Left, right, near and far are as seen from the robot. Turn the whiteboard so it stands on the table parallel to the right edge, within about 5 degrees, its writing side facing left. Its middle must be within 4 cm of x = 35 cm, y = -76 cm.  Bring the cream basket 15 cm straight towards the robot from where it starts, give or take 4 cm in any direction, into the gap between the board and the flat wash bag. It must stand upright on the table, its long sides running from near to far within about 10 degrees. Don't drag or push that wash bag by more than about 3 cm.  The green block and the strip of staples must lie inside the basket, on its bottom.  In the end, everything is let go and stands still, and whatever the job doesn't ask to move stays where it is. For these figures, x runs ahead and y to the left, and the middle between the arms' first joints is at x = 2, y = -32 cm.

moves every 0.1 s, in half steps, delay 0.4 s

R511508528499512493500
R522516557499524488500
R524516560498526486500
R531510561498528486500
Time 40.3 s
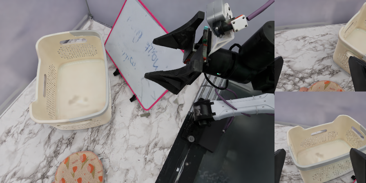C566 R508583306403489521521501598092 L437596228431507572571487570092

R534504554496524485500
R530498543496520489500
R537504553495524487500
R537508548496522485500
R532502540497518488500
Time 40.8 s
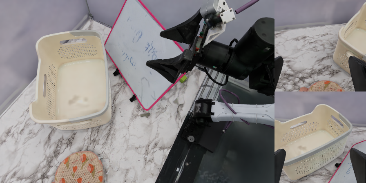C566 R511588317408498539539499592092 L437596228431507572571487570092

R537502544497522488500
R537504544496520485500
R536500541500520487500
R543502549499522484500
R544504547499520484500
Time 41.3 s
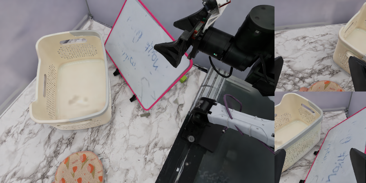C566 R519592330419509558558499581092 L437596228431507572571487570092

R544500547499518484500
R549502550499518484491
R549504546499516484491
R553504547498516486493
R555506544498514486494
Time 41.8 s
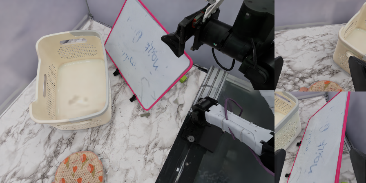C566 R529597343435522573575497567092 L437596228431507572571487570092

R555508542497510488494
R558510541497510488500
R559516535498506490494
R557520529500502491494
R558524528500502491500
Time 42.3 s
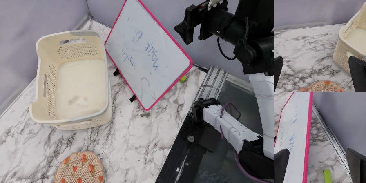C566 R540603353449532580583495555080 L437596228431507572571487570092

R538522518499496493500
R533538514496494494495
R535548510495494496495
R547560509495496497500
R534542507499494497500
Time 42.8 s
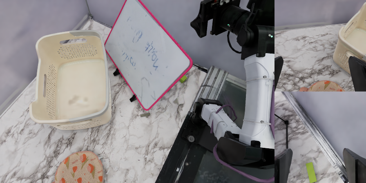C566 R554608361461539583589494544073 L437596228431507572571487570092

R524546505499492497494
R517552501499490497494
R523566498499492497500
R520546501504492497500
R511546501504490495500
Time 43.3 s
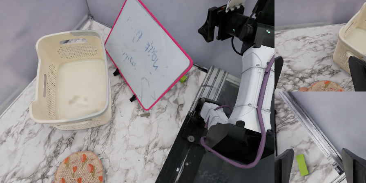C566 R564620363464546581591498542067 L437596228431507572571487570092

R504550502504486495500
R502568496503486495500
R503552499504488495500
R494550499504486495500
R486548502504484495500
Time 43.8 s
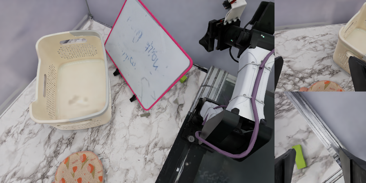C566 R567634362463552577591502542063 L437596228431507572571487570092

R479566499500482496500
R480550499502484496500
R472548498502482492500
R466546497502482490500
R458556491501478489500
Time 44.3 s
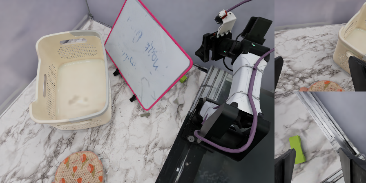C566 R567649359460557572589505545063 L437597228431507572571487570092

R470544493502484490500
R476530495506488487500
R479520499509488486500
R478518496508488488500
R482516496506490492500
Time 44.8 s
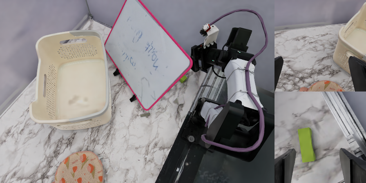C566 R558664355451563561582509556063 L437597228431507572571487570092

R487512498506494492500
R488508501505496494500
R488504501507496494500
R492504503506498496500
R493504501504498495500
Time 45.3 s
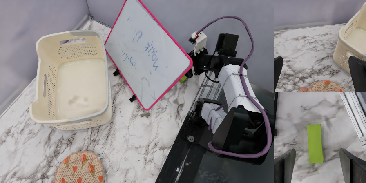C566 R554669353450565557578505562063 L437597228431507572571487570092

R490504502504496495500
R492500503506498496500
R497498505505500498500
R501494507505502498500
R502492510507502499500
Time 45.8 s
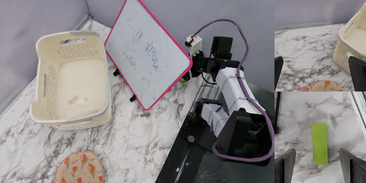C566 R551672351450567555576503565063 L437597228431507572571487570092

R502492510507500499500
R500492509507500499500
R501494507
R500494504
hold
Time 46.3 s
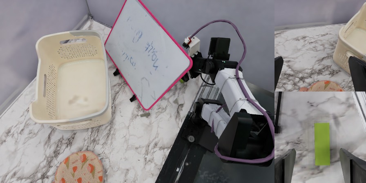C566 R551672351450567555575503566063 L437597228431507572571487570092

hold
hold
hold
R499532502497500501494
R500562504497500501494
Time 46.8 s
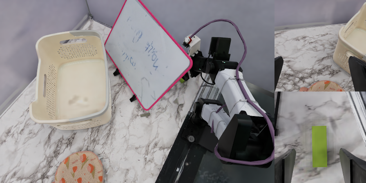C566 R551671352451566557575500566063 L437597228431507572571487570092

R499564506
R499560511
R500546522509498500500
R501532525512498499500
R500524522509498500500
R500502522511498501460
R499494520511498501460
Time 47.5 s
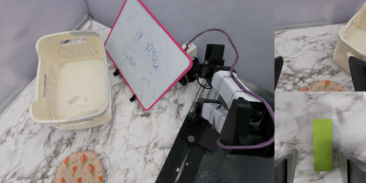C566 R550683351450568553575504565057 L437597228431507572571487570092

R499494511506498501460
R498498504503498499474
R497500501502498501474
R497500501500498500474
R498480499
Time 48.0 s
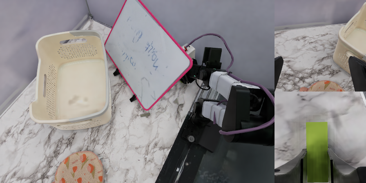C566 R551687353450567556576502566026 L437597228431507572571487570092

R498460499
R498430499
R500404504
R499424502
R499462488493500501490
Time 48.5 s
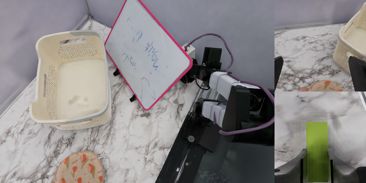C566 R551686353450567556575501566026 L437597228431507572571487570092

R497498479488498501490
R497502483490500502490
R498498490
R499494493
R500494496
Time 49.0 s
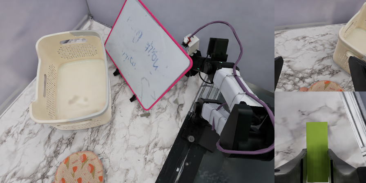C566 R551675355450565558575499566026 L437597228431507572571487570092

R498492499
R498490504
R497490505
R499490506
R498494504
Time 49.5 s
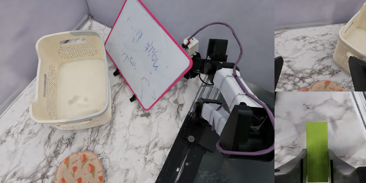C566 R550675353450567556575501566026 L437597228431507572571487570092

hold
hold
hold
R520460518497508507490
R544420534493518514490
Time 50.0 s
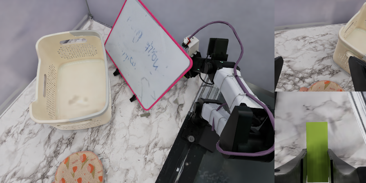C566 R550674353450566556575501566026 L437597228431507572571487570092

R551382546492524516490
R542374538491522518490
R508382515486514515490
R491384505484512515490
R475386501484510510490
R465388503483510507490
R453396502483508503490
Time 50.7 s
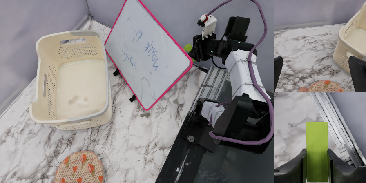C566 R559653363454561564582503557026 L437597228431507572571487570092

R454400504482512500490
R445410505483512499490
R437416506486514498490
R423432503486512498490
R415446502484514497490
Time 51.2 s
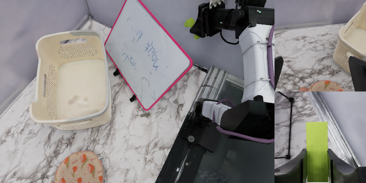C566 R550621368450557565582507557026 L437597228431507572571487570092

R420472502484514497490
R428492501483516494490
R438506504485518495490
R464510510487520494490
R463514509492518494490
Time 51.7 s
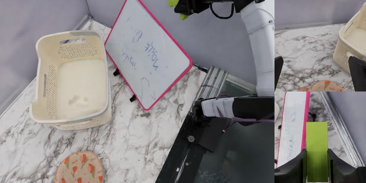C566 R529601367445558560578509562026 L437597228431507572571487570092

R452518504493516492490
R435520502494514493490
R446516506496512494490
R451522510496516494490
R447522508499518493490
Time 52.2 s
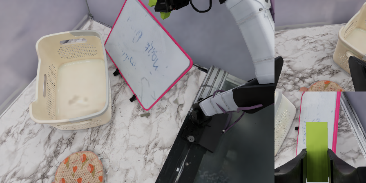C566 R517601364446562556578513561026 L437597228431507572571487570092

R434522504501518494490
R444520506501514494490
R446522512503518495490
R443520513506520496490
R430524507506520496490
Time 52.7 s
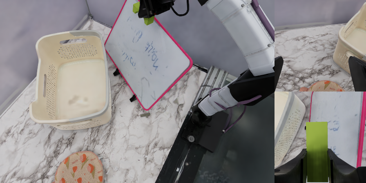C566 R503604360447567552578514561026 L437597228431507572571487570092

R438520508507516499490
R439520515509518500490
R438520515511520501490
R427522509511520501490
R436518509511518501490
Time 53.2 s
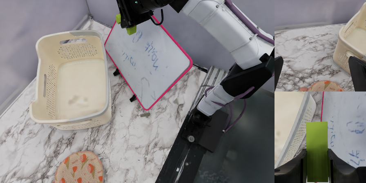C566 R488611354450571549578513561026 L437597228431507572571487570092

R437524512511518501490
R437526512513520502490
R428528508514520502490
R438522510514518502490
R438528508513518502490
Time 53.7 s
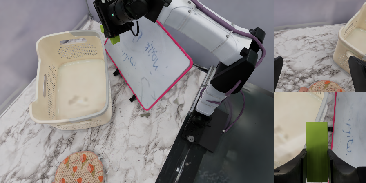C566 R477616350452572550580512559026 L437597228431507572571487570092

R439530511513520504490
R431536509515522505490
R444532511514520502490
R442540506514518502490
R445542509516520503490
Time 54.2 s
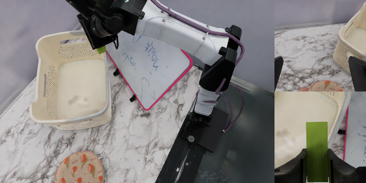C566 R465622346454573551581510557026 L437597228431507572571487570092

R439548507516520503490
R452542513517520501490
R453550506515518501490
R456552508517520501490
R452558508519520502490
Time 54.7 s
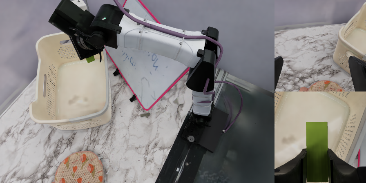C566 R455631342457572555583509554026 L437597228431507572571487570092

R460552510517518501490
R464562510516518499490
R468566511516518499490
R467574509518518500490
R475564510516516499490
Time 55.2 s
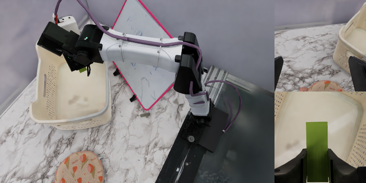C566 R446642338460571558585506552026 L437597228431507572571487570092

R479572508516516499490
R485582508517516497490
R485598508518518495490
R492588512516516494490
R494590513514514493490
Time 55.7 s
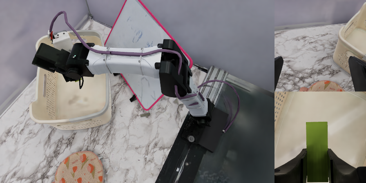C566 R438654335462570560587505549026 L437597228431507572571487570092

R499580517515514496490
R499576517515514496490
R502576519516514494490
R505568522516512494490
R508558526515512496490
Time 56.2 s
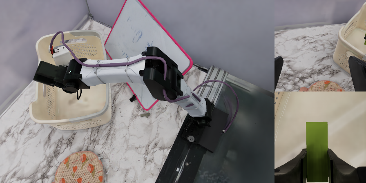C566 R434668333464570562588503547026 L437597228431507572571487570092

R510546531515510496490
R511540532514510498490
R512538530513510495490
R515540529514510493490
R514542531514510493490
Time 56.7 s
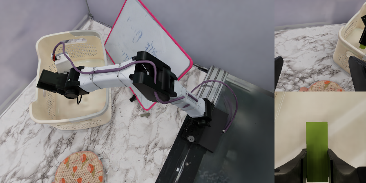C566 R432677332466570563589502546026 L437597228431507572571487570092

R516540532514510493490
R518536533514510493490
R520530532512510493490
R522528533513510491490
R525528532513510491490
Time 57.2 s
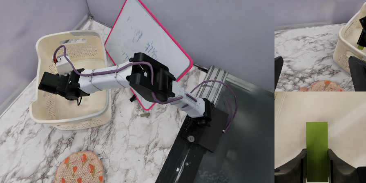C566 R431680333465569563589504546026 L437597228431507572571487570092

R523528531513510491490
R523526531513510491490
R522524528513508491490
R518514522510506494490
R511502514508504497490
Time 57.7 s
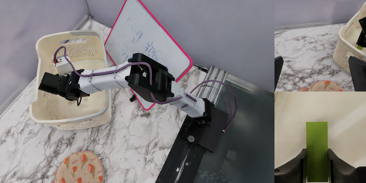C566 R430681333464569563589504546026 L437597228431507572571487570092

R502492505
R497490501
R499494497
R500496496
R498496495
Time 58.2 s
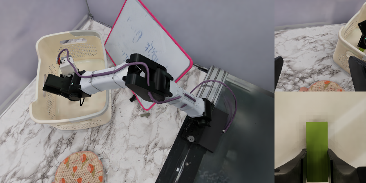C566 R433685337470567568591498542026 L437597228431507572571487570092

R498496495
R498494495
R498494495
R497494496
R499494497
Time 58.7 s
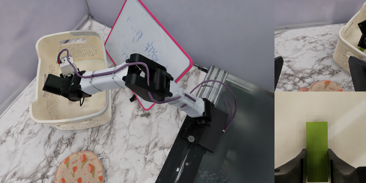C566 R434685337470566569591498542026 L437597228431507572571487570092

R499496497
R499496497
R499496497
R498496499
R498496499
R499496497
R499496497
R499496497498500499524
R498496499498500499524
R498496499500500500523
R496494498
R494494499
R496494500
R496494500
R504464487
R510434474
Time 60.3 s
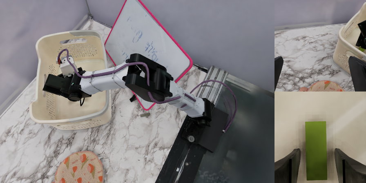C566 R434685337471566569591497542049 L437597228431507572571487570092

R521396466500502504500
R524362458500506509500
R534344461503510512500
R542346467503514512500
R561360474505518509500
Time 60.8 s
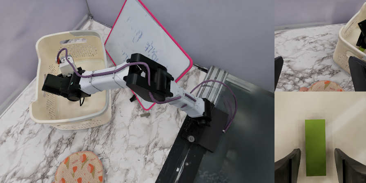C566 R435681335471567568590496543049 L437597228431507572571487570092

R570374478506520507500
R583384480506520505506
R589386480506522505506
R599396483506524505508
R604406485505526504500
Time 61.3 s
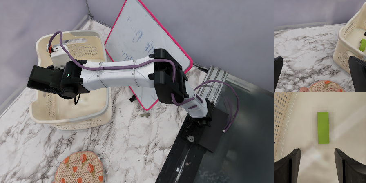C566 R438653327466564568591506540049 L437597228431507572571487570092

R613438492504528500500
R611464495502528496500
R596486499503524495500
R583516502502524490500
R570536502502520486500
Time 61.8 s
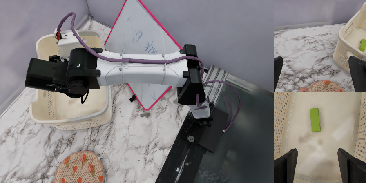C566 R452632321468562571594513531058 L437597228431507572571487570092

R558544503503520484500
R548542505504516487500
R544532505505514489500
R539526506506512492500
R535520506506510492500
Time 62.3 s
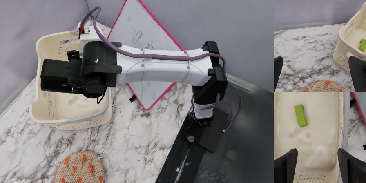C566 R466627318476565572597514520058 L437597228431507572571487570092

R532520507506510492500
R532522507507508490500
R532524507507508490500
R528520507507506490500
R521514508506506492500
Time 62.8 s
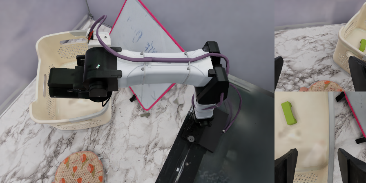C566 R471631317482567572598512513058 L437597228431507572571487570092

R518510509508504493500
R516510508508504493500
R516510508508502493500
R516510508507502490500
R514508509506502492500
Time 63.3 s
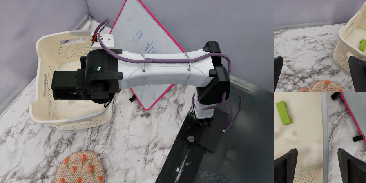C566 R473633317484567573599512510058 L437597228431507572571487570092

R509504509505502494500
R504504506
R503506504
R499506502
R500506500
